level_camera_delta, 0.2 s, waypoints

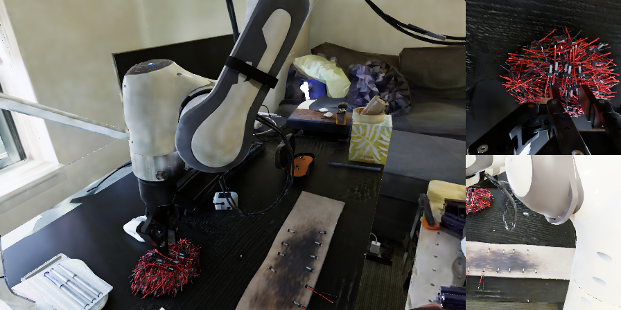R -148 426 495, -6 100 3, -38 1 -93, 26. Camera 497, -2 44 90, 100 5 0

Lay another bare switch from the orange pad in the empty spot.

R506498496498501500501
